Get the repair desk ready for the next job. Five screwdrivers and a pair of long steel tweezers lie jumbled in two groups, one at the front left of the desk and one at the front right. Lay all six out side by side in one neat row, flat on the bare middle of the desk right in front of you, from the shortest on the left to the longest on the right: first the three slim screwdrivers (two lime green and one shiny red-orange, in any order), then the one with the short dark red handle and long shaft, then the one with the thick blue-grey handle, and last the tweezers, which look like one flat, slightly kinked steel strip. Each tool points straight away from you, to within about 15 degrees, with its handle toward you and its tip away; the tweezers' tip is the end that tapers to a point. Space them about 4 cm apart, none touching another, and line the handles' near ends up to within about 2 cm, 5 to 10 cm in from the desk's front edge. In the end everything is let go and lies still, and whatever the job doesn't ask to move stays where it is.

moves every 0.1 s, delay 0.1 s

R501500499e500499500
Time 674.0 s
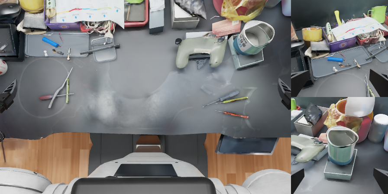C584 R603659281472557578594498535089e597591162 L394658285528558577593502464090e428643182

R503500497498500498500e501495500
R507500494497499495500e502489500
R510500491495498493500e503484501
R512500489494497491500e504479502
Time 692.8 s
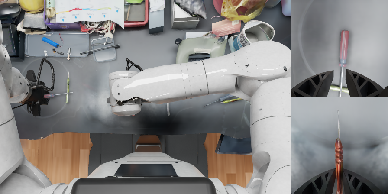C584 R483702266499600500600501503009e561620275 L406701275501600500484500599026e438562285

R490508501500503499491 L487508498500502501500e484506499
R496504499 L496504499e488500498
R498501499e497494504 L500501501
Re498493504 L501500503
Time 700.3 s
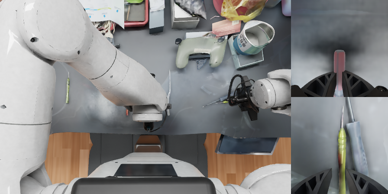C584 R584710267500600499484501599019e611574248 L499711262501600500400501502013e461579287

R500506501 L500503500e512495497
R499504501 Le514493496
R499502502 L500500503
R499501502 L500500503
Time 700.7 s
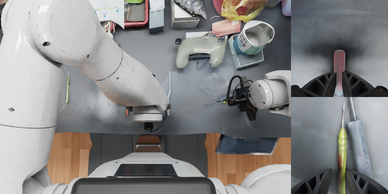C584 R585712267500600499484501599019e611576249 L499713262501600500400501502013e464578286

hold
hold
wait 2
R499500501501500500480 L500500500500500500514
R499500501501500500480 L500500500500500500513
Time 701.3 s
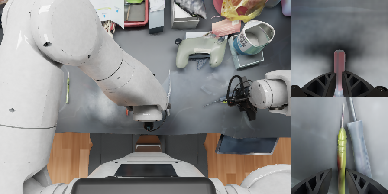C584 R585712268500600500484500599015e611576250 L499712263501600500400501502014e465578286

R500500500500500500490 L500500500500500500511
R500500500500500500490
R500500500500500500490
hold
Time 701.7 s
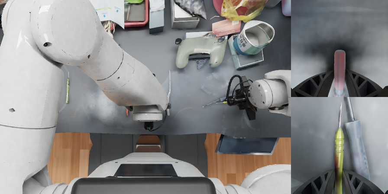C584 R584712268500600500484500599010e611576250 L499712263501600500400501502025e464578286

hold
L500493500
L500486500
R500493500 L501477500
R500486500 L501473500e500473496
R499478501 L495474503e497471496
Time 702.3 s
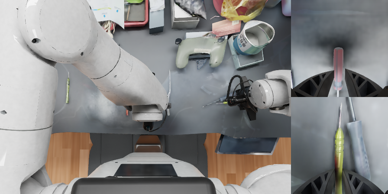C584 R584711268500600499483501599010e611574249 L498707262500600500400500502025e463573286

R498474501 L490476505
R489474501501506500490 L477482507
R481477501501511500490 L469487509
R461483499500519501490 L456494513
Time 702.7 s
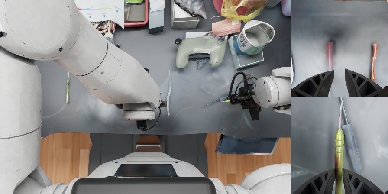C584 R582701267501600500489500599010e612569245 L492699264501600500400501503025e459563284

R447488500500526501490 L451497514
R432494499501530502490 L446499514
R427498499501533502490 L447499513
R425499498500534502490 L447499513
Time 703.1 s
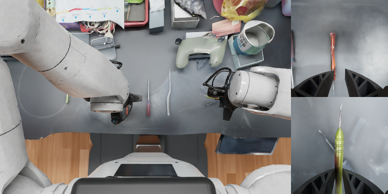C584 R562698267501600500529500596010e613579246 L473698269501600500400501503025e448557284

R422499498500537501490e468539550 L447499513
R415499496499541500490e453538560 L446499514
R408499493498546499490e441542564 L447499513
R404499490497550497490e430548561 L447500514
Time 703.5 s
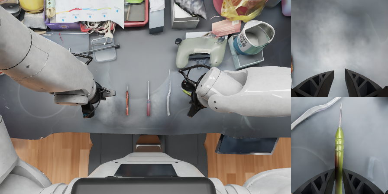C584 R539698268497600502563500578010e604592258 L452698274501600499400501503025e438553282

R403499487496551497490e422552554 L447500514
R407503486496547498490e421551540 L449504514
R415508489497538500490e427545524 L452509513
R437514495499526500490 L462514509
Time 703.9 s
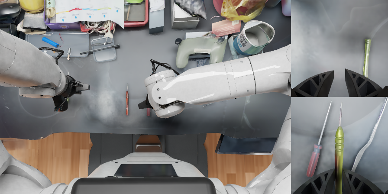C584 R506699265500600501597500524010e580608274 L431698279501600500400501503025e431552280

R454518499500520500490 L471517505
R474513499500512500490 L484513501
R487507499500506500490 L492508499e491508500
R496503501e493494505 L498503498e493503499
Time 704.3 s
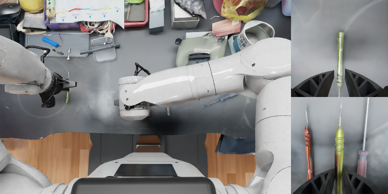C584 R490705264500600500600500499010e565617276 L421703282500600500400500502025e426557281

R498501501e495492506 L501502499
R501499503 L502501499
L502501499
hold
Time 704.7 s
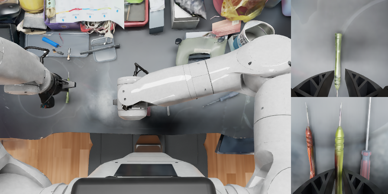C584 R489705264500600500600500497010e563616277 L421704282500600500400500502025e425558281

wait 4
R499507500 L501507500500501500500
R499514500 L502513500500502500500
R501517500 L501516499
R501515500 L500516499
R501511500e496499502 L500513499
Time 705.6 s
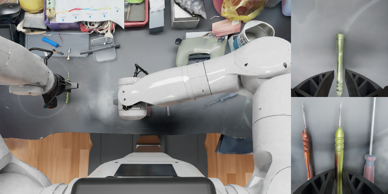C584 R489710264500600500600500497010e562618276 L421709282500600500400500504025e425562282

R500507500e496497503 L500510499
R501503501 L500507500
L500505500
L500503500
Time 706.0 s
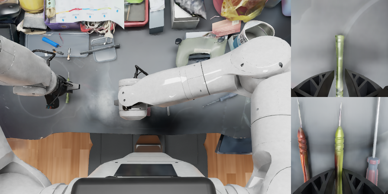C584 R489712264500600500600500498010e561617277 L421712281500600500400500504025e425566283

Le495501499
Le495500498
hold
hold
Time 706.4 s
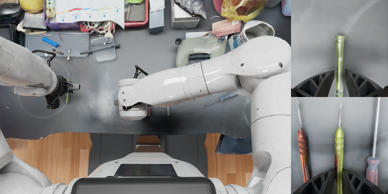C584 R489712264500600500600500498010e561617277 L421713281500600500400500504025e424566283

hold
R500500500500500500517 L500500500500500500475
R500500500500500500517 L500500500500500500475
R500500500500500500514 L501498501500500500486
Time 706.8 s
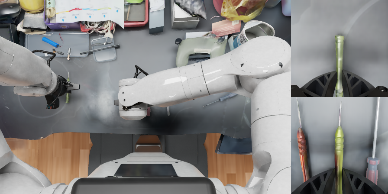C584 R489712264500600500600500498018e561617277 L421712281500600500400500504012e423566283

L500498501500500500491
L500498501501500500491
L500499500501500500491
hold
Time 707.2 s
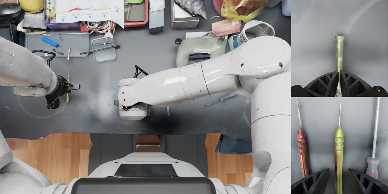C584 R489712264500600500600500498026e561617277 L421712281500600500400500504009e423566283

R500493500
R500485500
R500477501 L499492501
R501474501500499501500 L499485500
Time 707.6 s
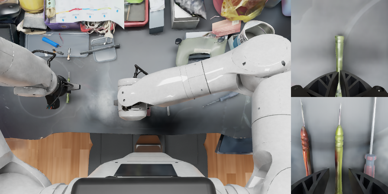C584 R489709263501600500600499498026e562615277 L421712281500600500400500504009e424565283

R512475502500491501500 L500478501
R524477502500485500500e520471507 L501474501
R544483505500474499500e534464503 L510474500
R558489506500463499500 L518476498
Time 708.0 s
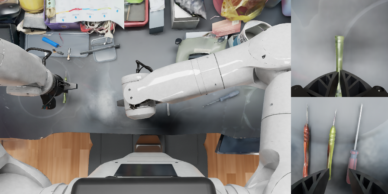C584 R495699264499600500599501515026e569607279 L422703281500600500400500504009e424558280

R570495507500459499500 L531482493
R573498506500458499500 L540488491
R576499505500458499500e561476463 L546494488e509497501
R575499504500458499500e558478456 L546498487e509503503
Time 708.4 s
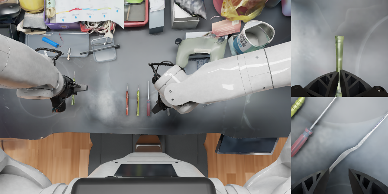C584 R521697268499600500571500571026e588593274 L434697278499600501400499503009e429552279

R575500503500459499500 L547500486499500499491
R578500504500455498500e528448469 L547501484
R588504503499449497500e515437478 L547507484
R600507502499442496500e507435481 L547512483499500499491
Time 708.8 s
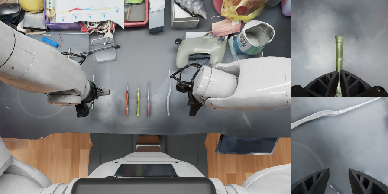C584 R542698271496600502529499596026e602583262 L452697274500600501400499502009e434554281

R601513499498444494500e502447486 L541517483
R600516496497447493500e498461491 L536520486
R577513493496462493500e497476496 L523516490
R549508494497480494500e497489499 L514510493
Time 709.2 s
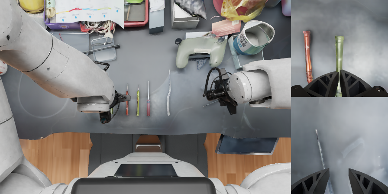C584 R567702273497600502472497596026e603569259 L466703269500600500400500502009e441563286

R517503499499495498500 L505504497
R502500501 L503501498
hold
hold
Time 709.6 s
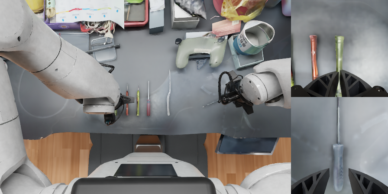C584 R575704272500600500462500593026e603567258 L469705268500600500400500502009e443566286

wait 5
R501507499500500500507 L500507500
R501513499500500500507 L500514500
R501516499 L500517499
R500516501 L498516499
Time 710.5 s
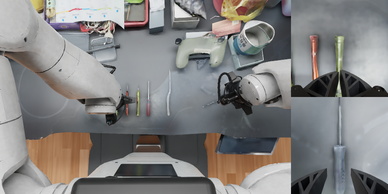C584 R575707272500600499463501593032e603569259 L469708268501600500400501502009e444568287

R500513501 L498511499e513507501
R500510501 L498506500e515502500
R501507501 L498502501
R501505501 L499501502
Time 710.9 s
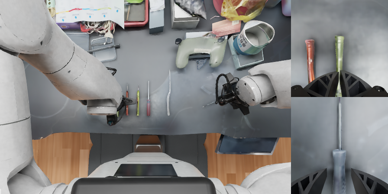C584 R575711272500600499462501593032e602573261 L469712267501600499400501502009e447571288

R500503501 L499500502
L499500502
hold
hold
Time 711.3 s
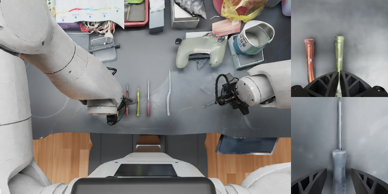C584 R575712272500600499462500593032e602574262 L469712267500600500400500502009e448571288

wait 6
R500500500500500500467 L500500500500500500514
R500500500500500500467 L500500500500500500511
R500500500500500500480 L500500500500500500508
R500500500500500500484
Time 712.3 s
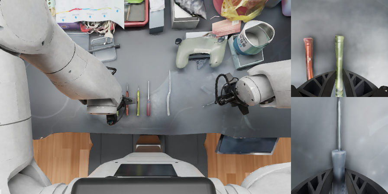C584 R575712272500600500462500593016e602574262 L469712268500600500400500502019e448571288

R500500500500500500484
R500500500500500500484
L500491500
L500482500
R500493500 L500471500
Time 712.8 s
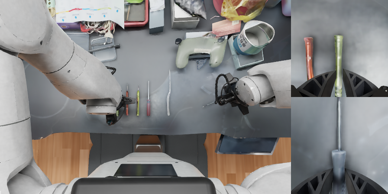C584 R575712272500600500462500593016e602573262 L469710268500600500400500502019e447569287

R500486500 L500465501
R499478500500501500490 L494461503
R499474499 L488460504e486456482
R487475498501511500490 L475462505
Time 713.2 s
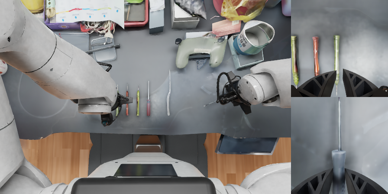C584 R575706272500600500463500593016e603570259 L467696267500600499400500503019e443555283

R475477496500521500490 L465464507
R455483493500534502490 L459471507
R443488495501544502490e519543485 L458477508
R435495491500548502490e512560493 L456486506
